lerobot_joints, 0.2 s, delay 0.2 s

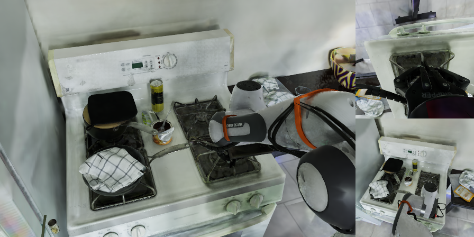R joints -19 -7 13 -141 2 134 0, 463 -51 208, 0 1 -100, 15 99 1, 7. Camera -103 363 1039, 69 -25 -68, -33 -94 1
{"j1.pos": -19.2, "j2.pos": -7.4, "j3.pos": 12.6, "j4.pos": -140.9, "j5.pos": 1.8, "j6.pos": 134.3, "j7.pos": 0.1, "grip.pos": 8}

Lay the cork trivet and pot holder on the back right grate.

{"j1.pos": -19.0, "j2.pos": -10.3, "j3.pos": 12.3, "j4.pos": -138.5, "j5.pos": 2.6, "j6.pos": 128.5, "j7.pos": -0.5, "grip.pos": 34}
